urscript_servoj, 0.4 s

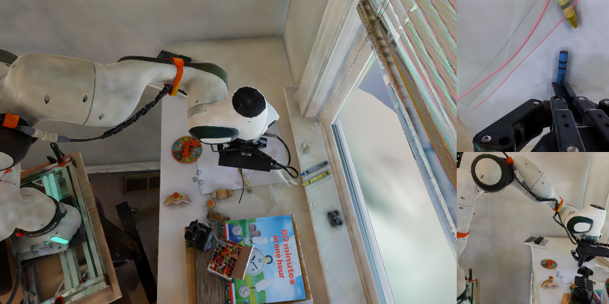R joints -10 18 -1 -107 16 129 -78, 643 -87 16, 11 17 -98, -83 55 0, 7. Camera 405 -465 850, 20 41 -89, 90 -43 1
servoj([-0.1796, 0.3202, -0.0155, -1.8630, 0.2776, 2.2547, -1.3564])
rq_move(235)

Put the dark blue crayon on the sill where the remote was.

servoj([-0.1796, 0.3242, -0.0151, -1.8577, 0.2776, 2.2547, -1.3564])
rq_move(254)
